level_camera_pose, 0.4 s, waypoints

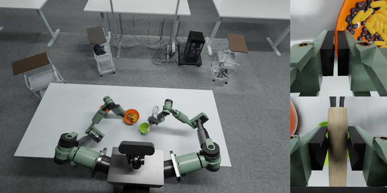R 82 1265 566, -26 95 20, 89 31 -34, 21. L -185 1330 661, 29 96 5, 96 -29 -5, 3. Camera 1391, 2 83 55, 100 -2 0
R520816392474595520589531466021 L454832415529596505596471495003

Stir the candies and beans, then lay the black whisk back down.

R540831392500598518599502489000 L454832415529596505596471495000
